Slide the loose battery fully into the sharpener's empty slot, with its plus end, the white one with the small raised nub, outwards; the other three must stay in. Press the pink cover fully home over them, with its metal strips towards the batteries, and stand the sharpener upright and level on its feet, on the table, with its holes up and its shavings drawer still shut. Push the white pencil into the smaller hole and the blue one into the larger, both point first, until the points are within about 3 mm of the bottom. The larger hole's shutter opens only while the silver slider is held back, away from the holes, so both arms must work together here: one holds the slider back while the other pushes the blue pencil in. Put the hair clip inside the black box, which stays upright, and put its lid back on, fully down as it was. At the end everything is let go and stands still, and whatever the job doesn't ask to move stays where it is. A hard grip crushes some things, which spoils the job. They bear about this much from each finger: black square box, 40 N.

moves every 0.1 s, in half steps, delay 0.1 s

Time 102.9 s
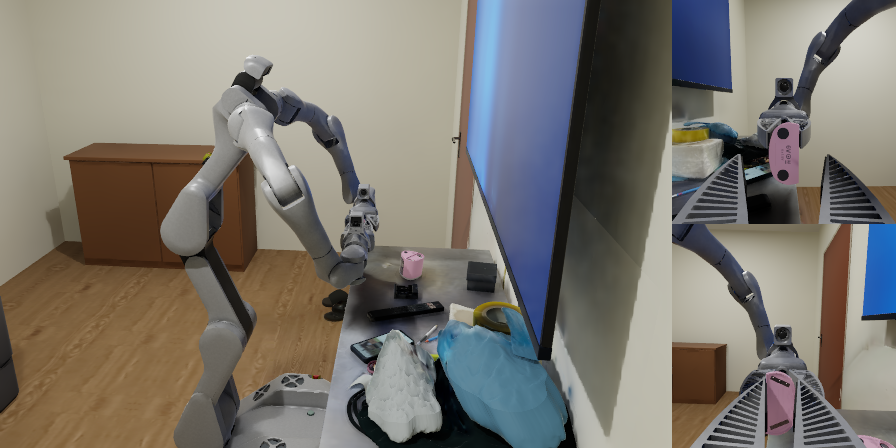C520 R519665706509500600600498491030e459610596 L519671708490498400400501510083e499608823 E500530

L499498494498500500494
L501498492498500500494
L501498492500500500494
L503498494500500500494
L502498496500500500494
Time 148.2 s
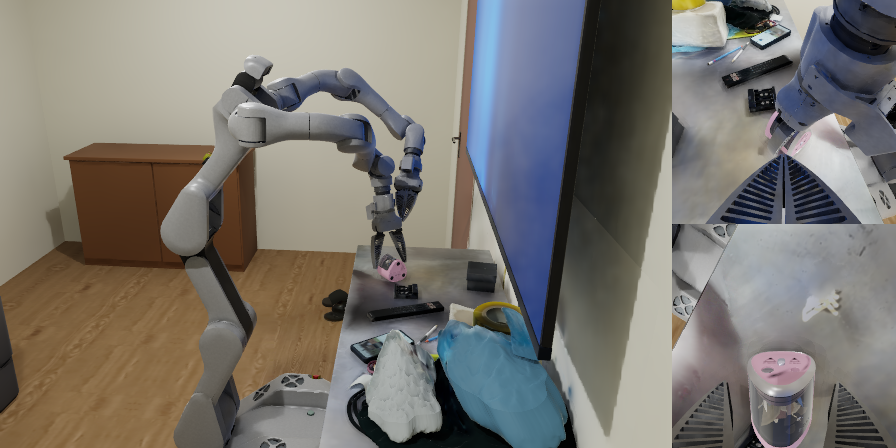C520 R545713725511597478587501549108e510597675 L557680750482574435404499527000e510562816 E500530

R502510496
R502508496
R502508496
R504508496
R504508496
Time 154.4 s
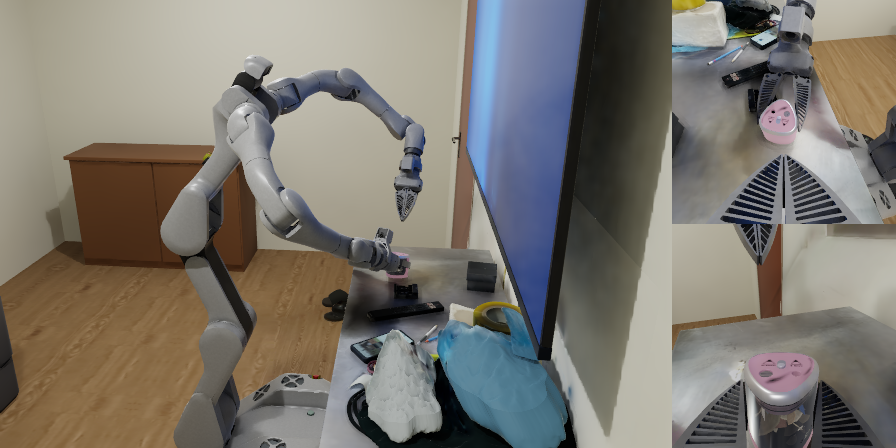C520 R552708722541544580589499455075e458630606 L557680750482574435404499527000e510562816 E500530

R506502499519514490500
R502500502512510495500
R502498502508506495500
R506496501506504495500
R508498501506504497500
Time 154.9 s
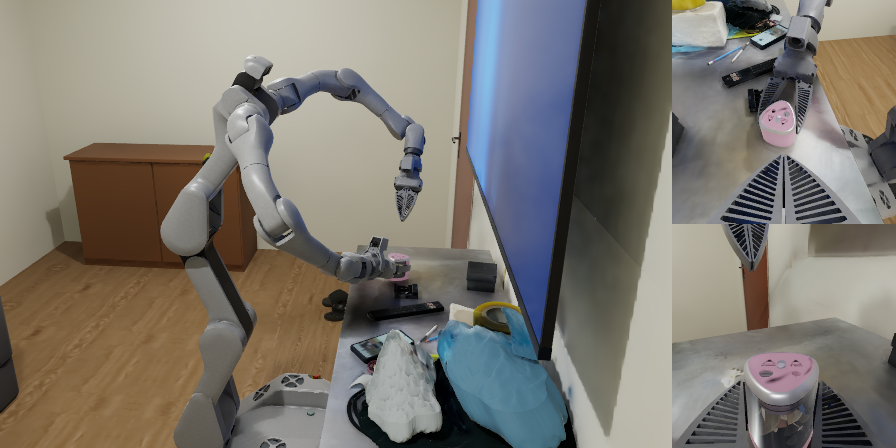C520 R553710722549534580585499448075e453635609 L557680750482574435404499527000e510562816 E500530

R508496501506504497500
R508496499506504495500
R508498499506504495500
R506498499506504497500
R506498499506504497500
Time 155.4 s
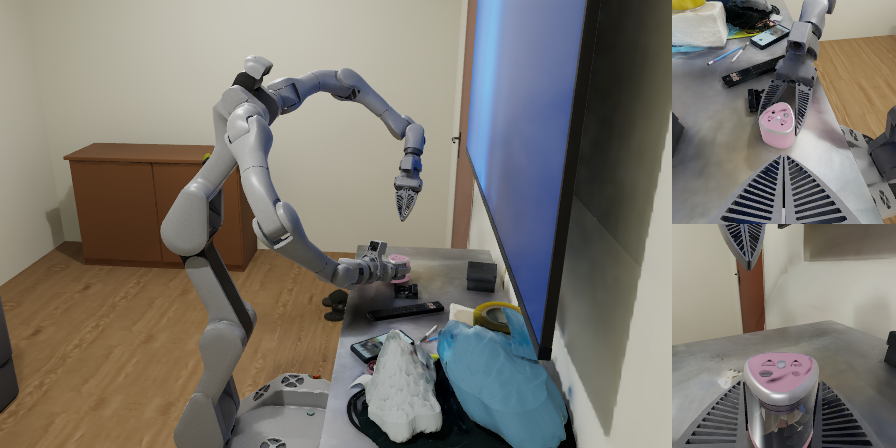C520 R553711722552530580584500446075e452637611 L557680750482574435404499527000e510562816 E500530

R506498499506504497500
R508500499506504497500
R508502499504504498500
R506502497
R504500498
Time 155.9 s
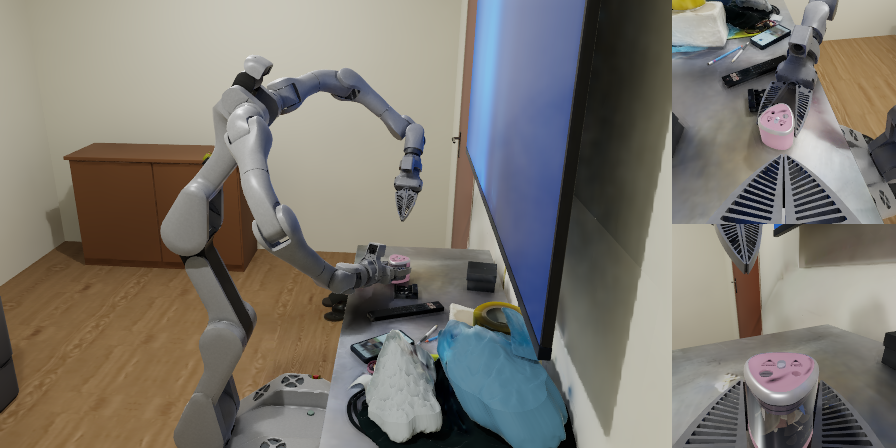C520 R553711722554526580583500444075e451640613 L557680750482574435404499527000e510562816 E500530

R504500498
R504500498
R504500498
R504500498
R504500498
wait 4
R500500500502500500530
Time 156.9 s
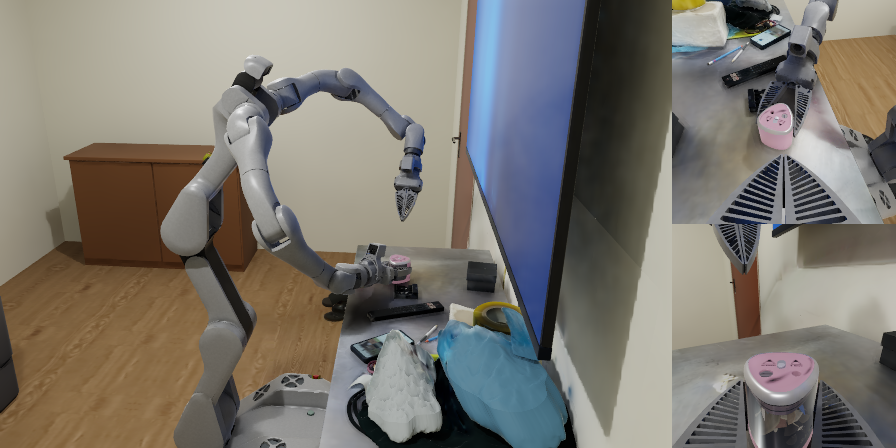C520 R554711722555525580582500443075e451640613 L557680750482574435404499527000e510562816 E500530

R500500500502500500530
R498498502500500500520
R498496502
hold
hold
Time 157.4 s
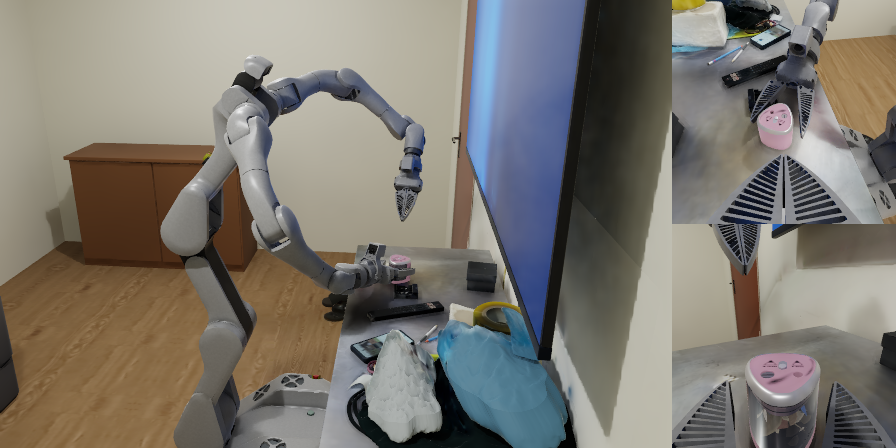C520 R554711722555525580582500443104e451639613 L557680750482574435404499527000e510562816 E500530

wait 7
R500464500
R500426500
R504408481500500498494
R508412463500500500494
R511448469500502500488
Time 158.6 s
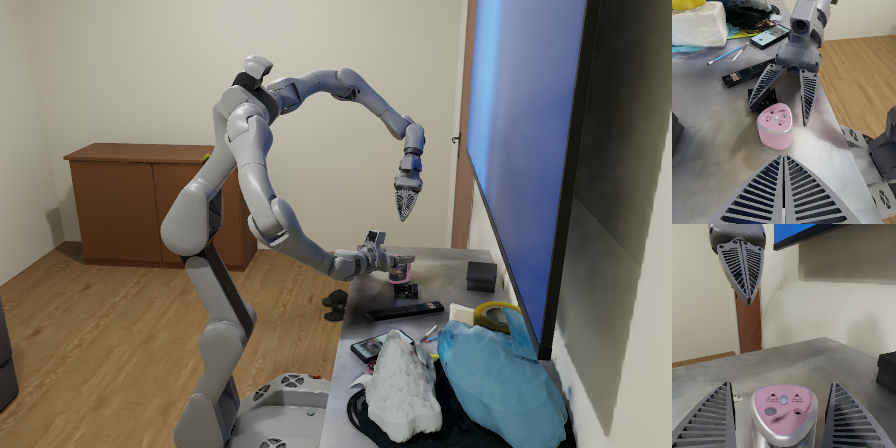C520 R553698720555525580582500443100e450633607 L557680750482574435404499527000e510562816 E500530

R507480487500500498488
R502498498500500500488
R502498500500500500488
R502498500500500500488
R502498500502500500488
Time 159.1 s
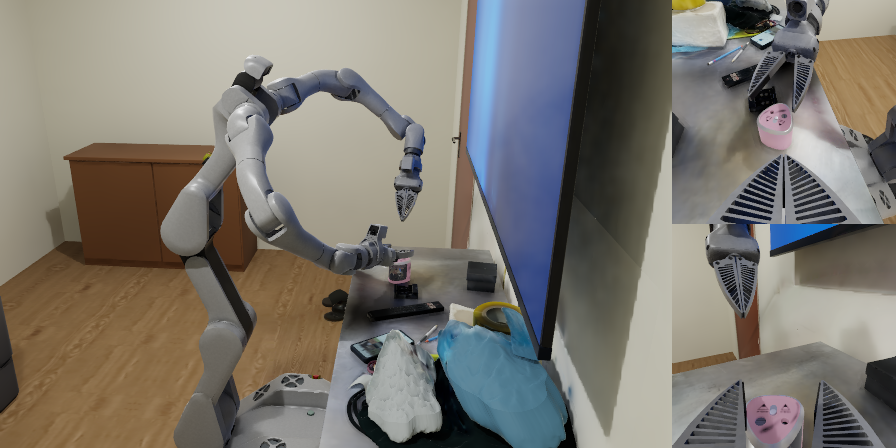C520 R554693718555525579582500443075e449629603 L557680750482574435404499527000e510562816 E500530

R502498500502500500488
R500496502500500500488
R500498502500500500488
R502500498500500500488
R502500498500500500488
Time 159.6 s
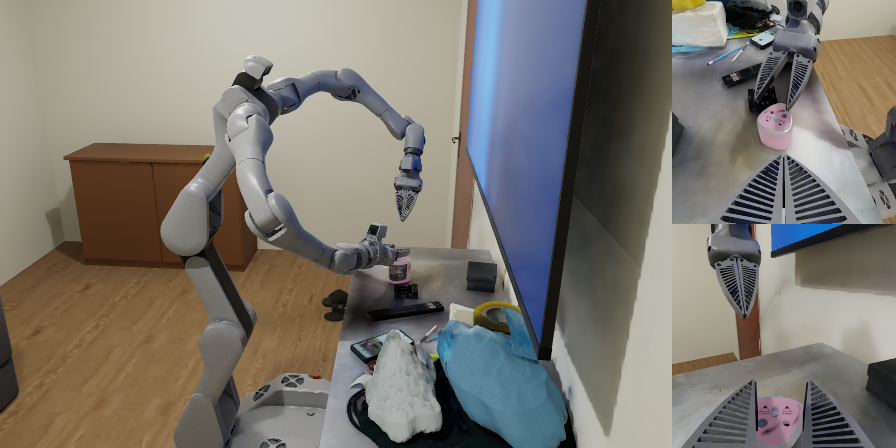C520 R554693718555525580582500443049e449629603 L557680750482574435404499527000e510562816 E500530

R500498502500500500488
R500498502500500500488
R500500500500500500488
R502500500500500500490
R502500500500500500495
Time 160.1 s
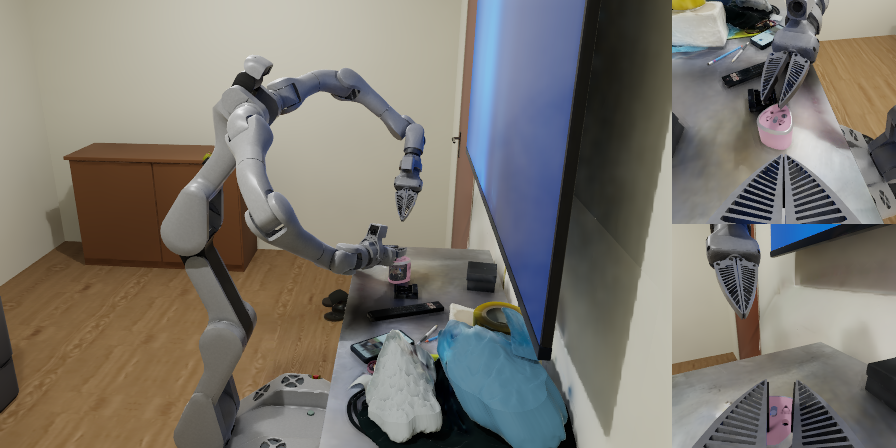C520 R554693718555525580582500443024e449629603 L557680750482574435404499527000e510562816 E500530

hold
hold
hold
Re502500500
R502498502495496492500e508496499
R504496504488490485500e518490498
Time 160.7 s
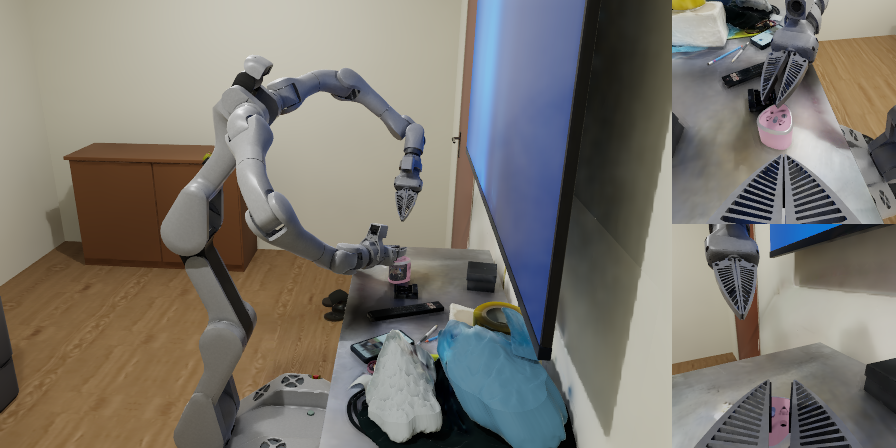C520 R555693718555525580582499443020e450629603 L557680750482574435404499527000e510562816 E500530

R509490505484486478500e526484495
R512482503479482470500e533476493
R514480501474480464500e539470492
R519478494470476459500e545462491
R519480488465472455500e549454491
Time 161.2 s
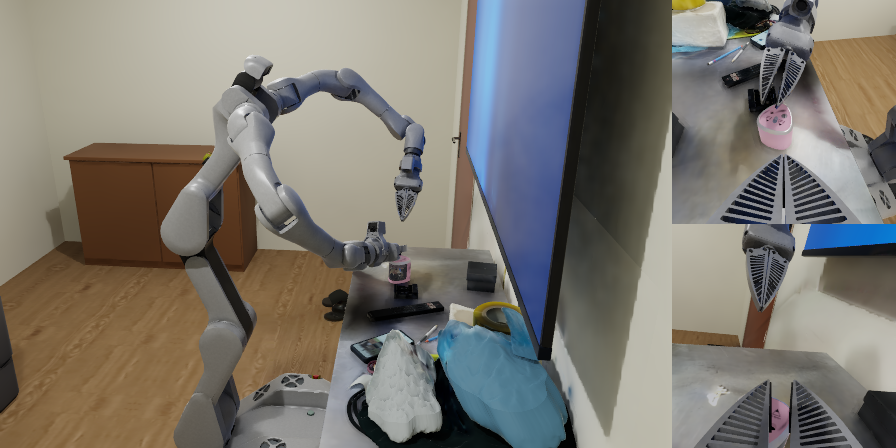C520 R555692718549528583586470459020e457624602 L557680750482574435404499527000e510562816 E500530

R522480478463468454500e549448489
R523482467461466452500e549442489
R521488454459466450500e545434487
R522490439457464450500e541428488
R526490423455464452500e535424488
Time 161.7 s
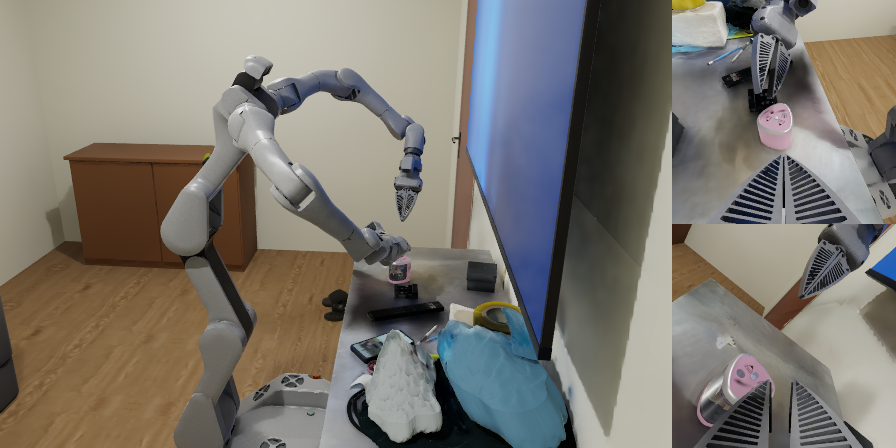C520 R556693710537541583572431502020e467610599 L557680750482574435404499527000e510562816 E500530

R527494407453464457500e529420487
R527494391451466459500e521420488
R530492378452468463500e513420489
R531486368454470467500e507424489
R528484360455472472500e501428492
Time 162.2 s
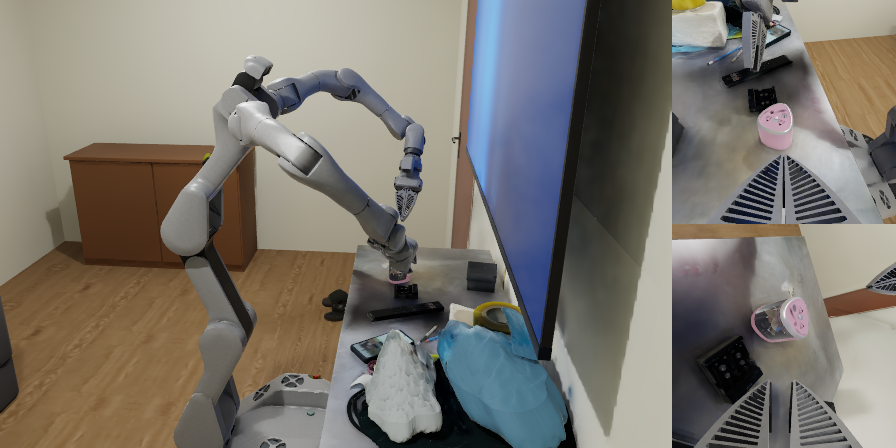C520 R559696683530563571538423552020e473592596 L557680750482574435404499527000e510562816 E500530

R526482363457476476500e497436492
R523480371462480482500e493442493
R518478384468484485500e491450495
R512480402473488489500e489460495
R508484425481492492500e492470497
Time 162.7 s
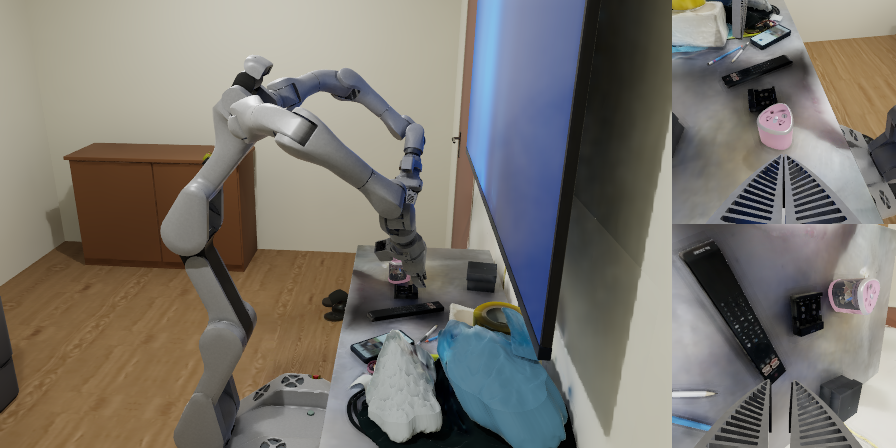C520 R563693651531579552514442580020e472578595 L557680750482574435404499527000e510562816 E500530

R503488453489496495500e494482499
R498496480e498492498
R498500496
R494504499
R494506499
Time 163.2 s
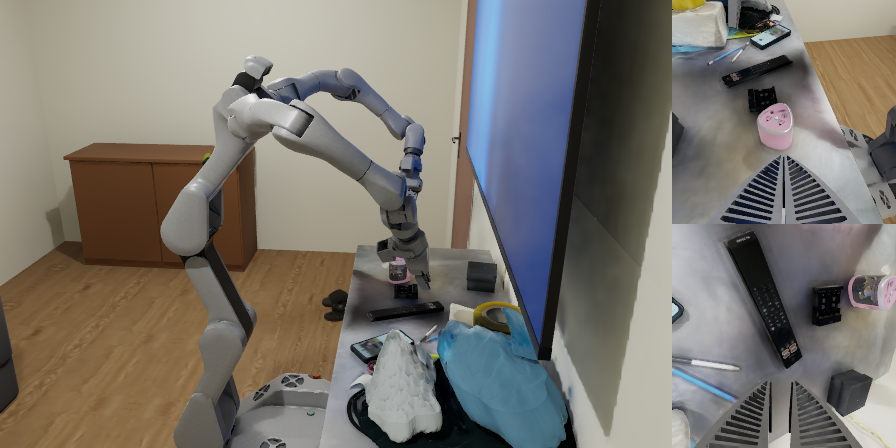C520 R565691643532582548510447584020e471575594 L557680750482574435404499527000e510562816 E500530

R494506499
R494506499
R496504498
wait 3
R500504498496496500500e506498503
R499514490490488499500e517496508
R500528482482478498500e532494515
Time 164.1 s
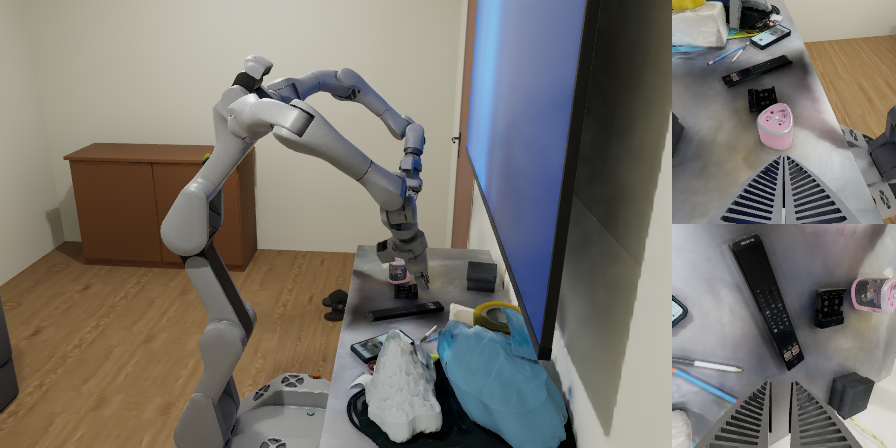C520 R564692642531583547508449585020e472574595 L557680750482574435404499527000e510562816 E500530

R502540476476468497500e544492522
R503546472469458495500e555492530
R505550469465448496500e562494540
R505548473464442498500e569498547
R505548475464438500500e570504553
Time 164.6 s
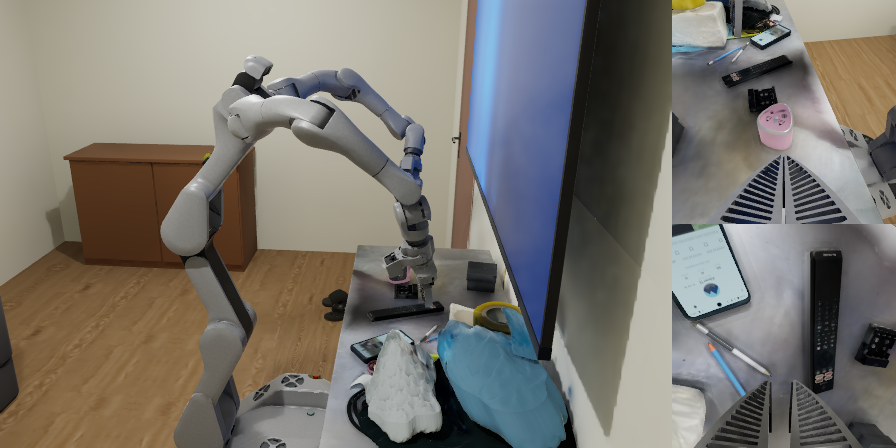C520 R564702635520592533475472593020e483573602 L557680750482574435404499527000e510562816 E500530

R508544481464436504500e568508559
R510538485466436505500e565512562
R513530493468438505500e557512560
R514524497472446505500e548512555
R512520499477454506500e537512548
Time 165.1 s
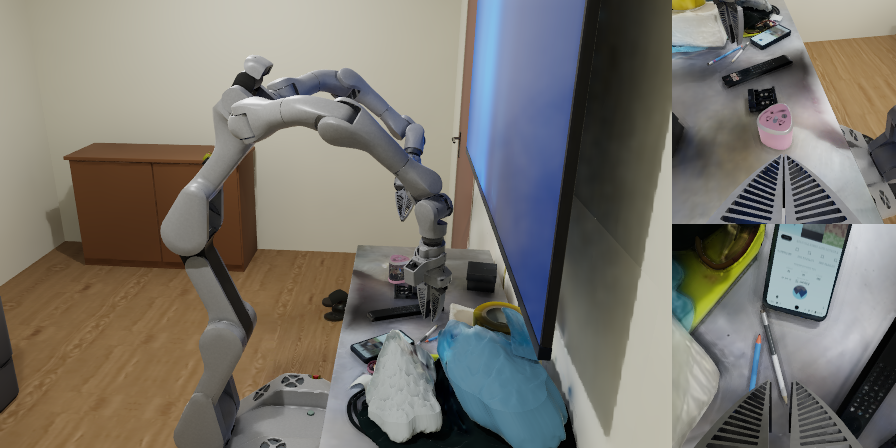C520 R566711629504599510429496570020e498574615 L557680750482574435404499527000e510562816 E500530

R510514501483466506500e528512539
R508508503490480503500e517508524
R502504504496492500500e507502509
hold
hold
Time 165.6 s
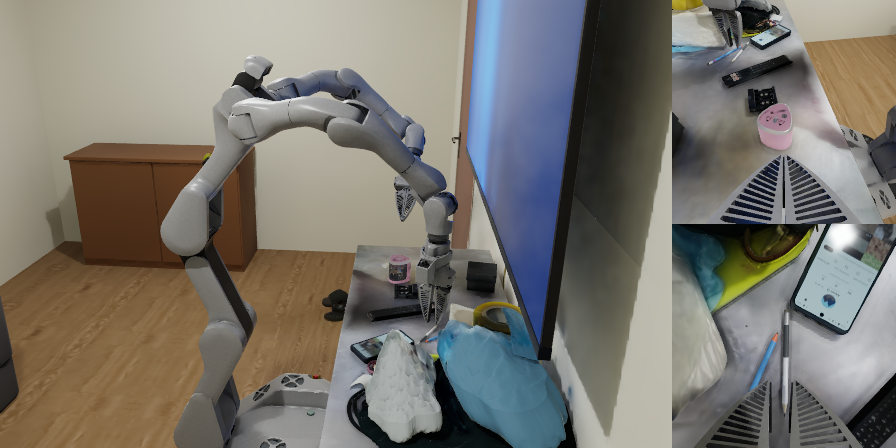C520 R567713628500600500416500554020e503576622 L557680750482574435404499527000e510562816 E500530

R504500498
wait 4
R498506498
R496512498
R492516499
R490516501
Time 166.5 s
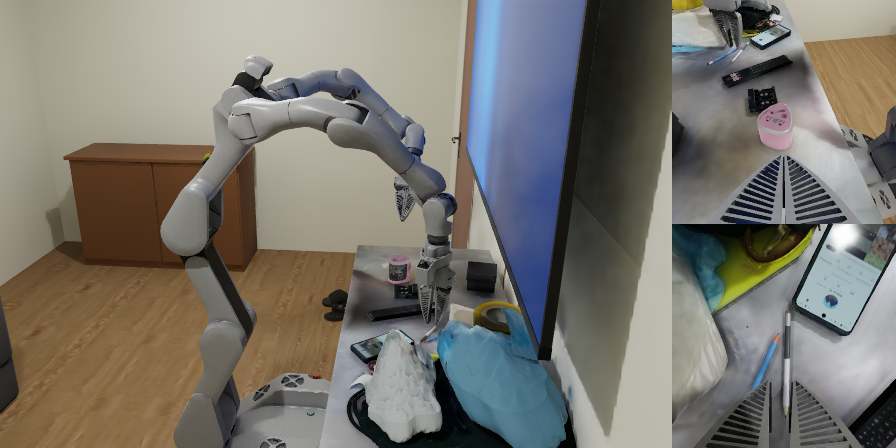C520 R568714628501600500416501554020e503577622 L557680750482574435404499527000e510562816 E500530

R492516501
R492514501
R494510501e495516490
R496510500e495516490
R492512501
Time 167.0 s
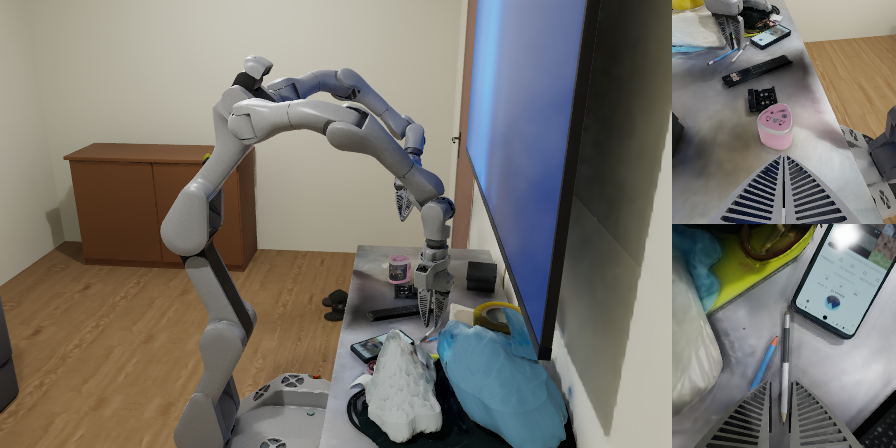C520 R567717628501600500415501553020e502579621 L557680751482574435404499527000e510562816 E500530

R494510501
R500508502
R500508502
R500506504
R503506506
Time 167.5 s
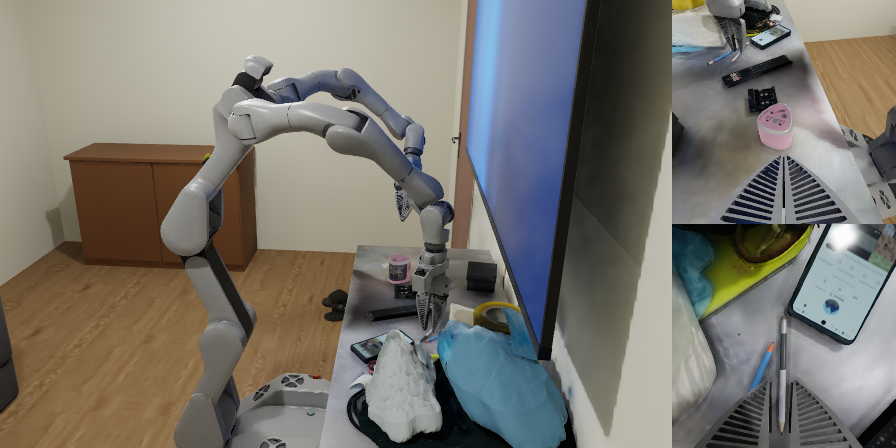C520 R566719627500600499416500554020e502581621 L557680751482574435404499527000e510562816 E500530

R503506506
R501506508
R503506508
R503506508
R501506508
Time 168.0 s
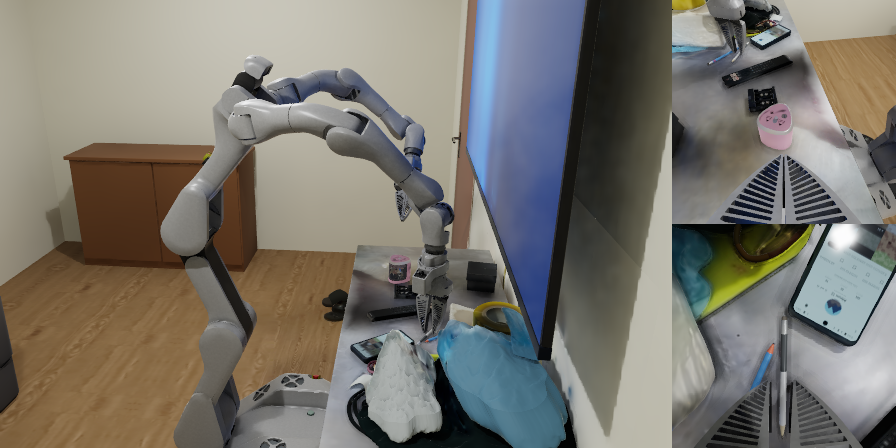C520 R566720627500600499416501554020e502582621 L557680751482574435404499527000e510562816 E500530

R501506508
R503506508
R503506508
R503504508
R503502506
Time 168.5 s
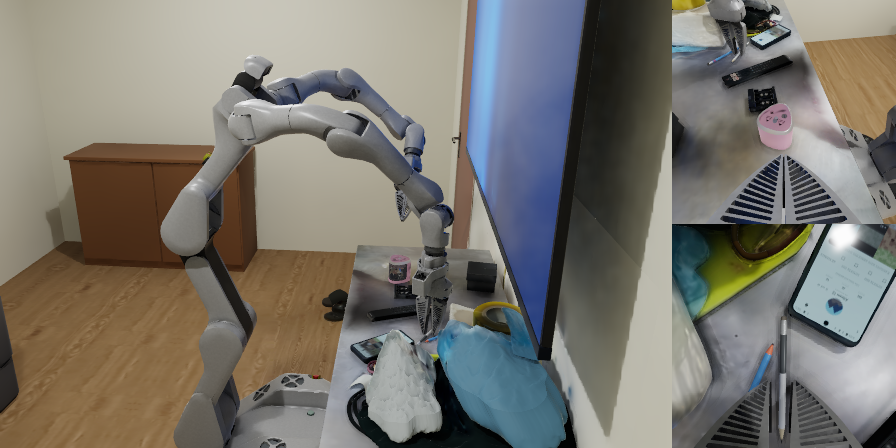C520 R565722627500600499416500554020e502583621 L557679751482574435404499527000e510562816 E500530

R503502506
R503502508
R503502508
R503502506
R503502506
R503502508
R503500508
R503498506
R503500506502502500495
R503500506502502500495
R503500506502500500491
R499500508502500500493
R499500506500500500495
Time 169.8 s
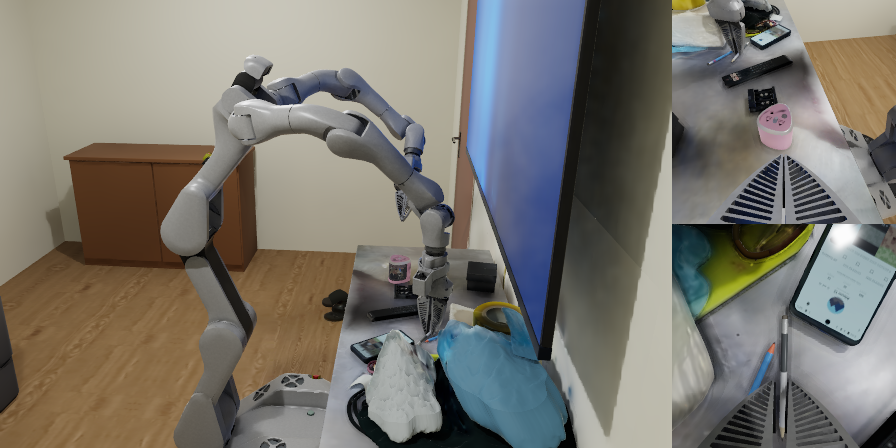C520 R566721627500600499416501554009e502583621 L557679750482574435404499527000e510562816 E500530

R500500504500500500495
R500500502500500500495
R500500502500500500495
R500500502500500500505
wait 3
R500456504
R499412508
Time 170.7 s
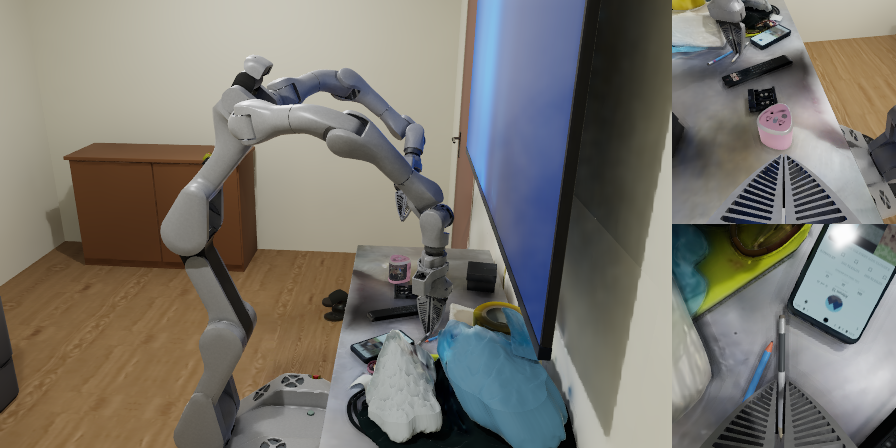C520 R566721628500600500416500554006e502581621 L557679750482574435404499527000e510562816 E500530

R499394526
R493400547
R499438532
R507474509
R502496496
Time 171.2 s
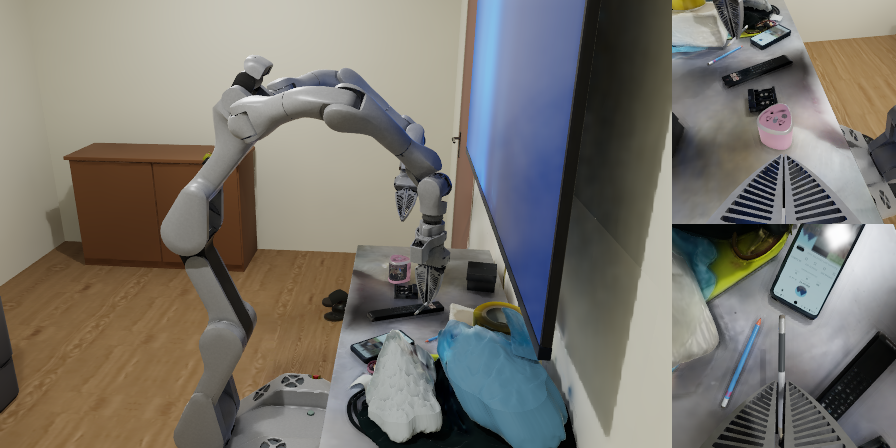C520 R564702636500600500416500554006e501567620 L557679750482574435404499527000e510562816 E500530

R500498496
R502498496
R502500496
R502500496
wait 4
R487506507508506503500e495506490
R457518529527522511500e481518468
R432522557554540517500e460534442
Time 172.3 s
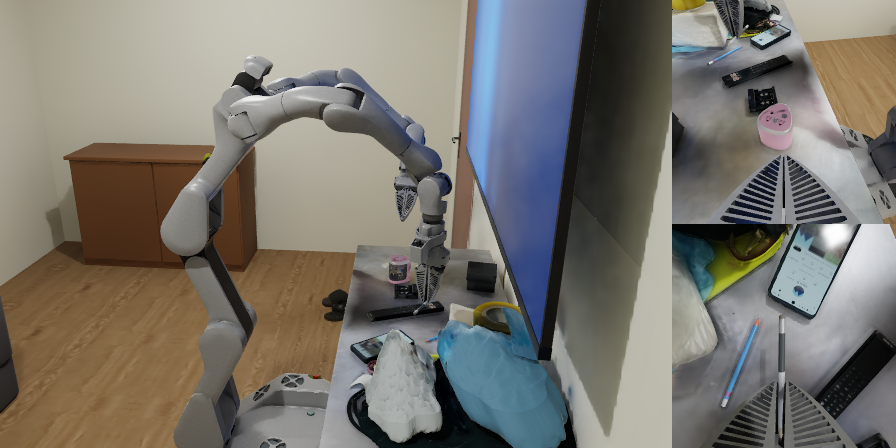C520 R563702637499600504418496557006e499568618 L557679750482574435404499527000e510562816 E500530

R429510572574554518500e437548420
R457480569584562513500e419556414
R492452543585564503500e409556419
R517438506574560494500e406550431
R528440475555550490500e418542450
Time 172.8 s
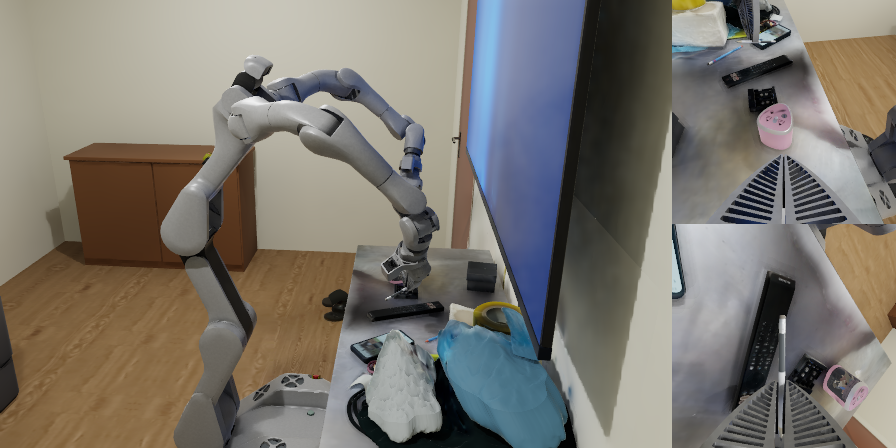C520 R553696654507576565452445569006e484578602 L557679751482574435404499527000e510562816 E500530

R521458472535532492500e445528470
R506486481514514497500e477514488
R499500494
hold
hold
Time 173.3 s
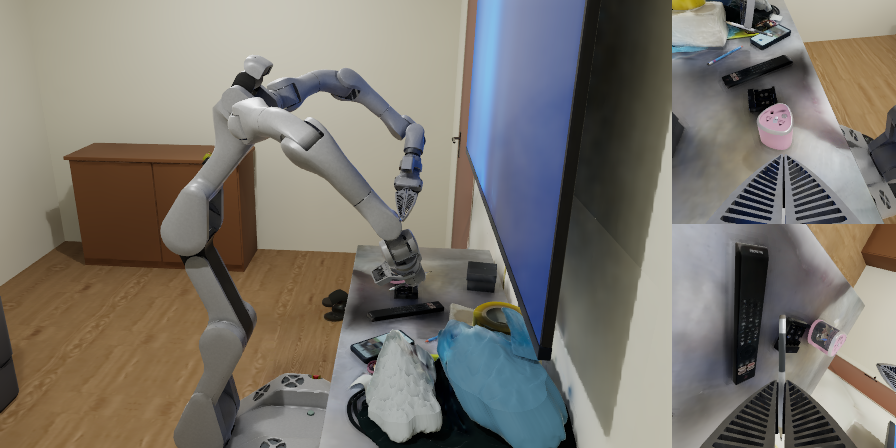C520 R556690650523560577463433564006e474583596 L557679750482574435404499527000e511562816 E500530

hold
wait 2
R501500506502500500500e500504500
R501502526508504503500e502510502
R498504555517508508500e504520504
R490508579524510514500e507530505
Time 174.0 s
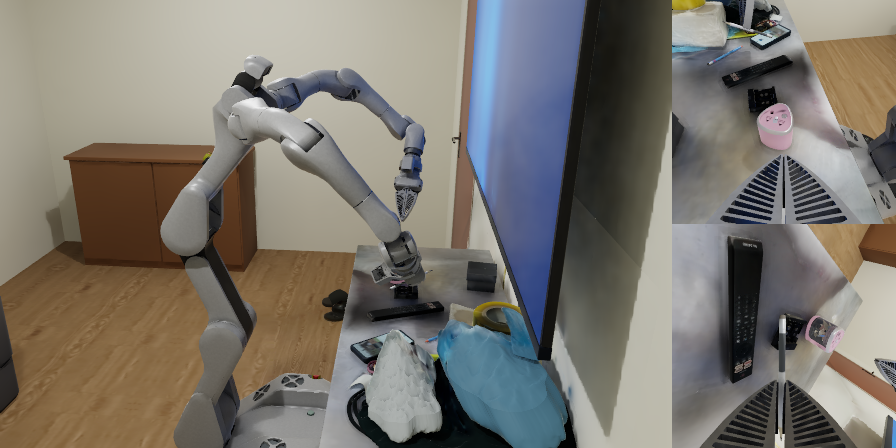C520 R557689653524557578465430562006e474585596 L557679750482574435404499527000e511562816 E500530

R484510600530514519500e507540507
R480510617537518524500e505550510
R473508629541520530500e503560512
R468506634546522537500e499566514
R466500634551524541500e496572517
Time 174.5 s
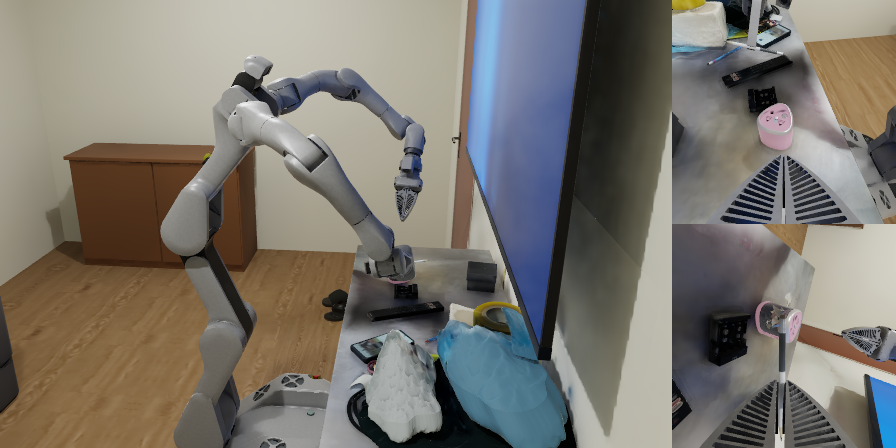C520 R556688680530536588488409541006e475595598 L557679750482574435404499527000e511562816 E500530

R465498628553526547500e490578517
R466492622556528551500e482580520
R467490610558528554500e476582521
R470488596560528556500e468582521
R476490579560528556500e462580522
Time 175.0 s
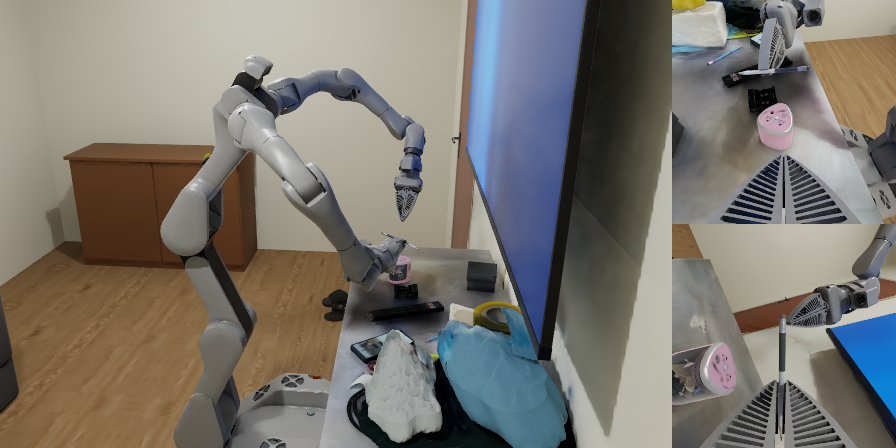C520 R554682709546506588530405490006e471613602 L557679750482574435404499527000e511562816 E500530

R478494561558528558500e454574523
R484496544556528556500e450566519
R487502530554528555500e446562520
R490508515552528553500e444556520
R490514505549526549500e444550520
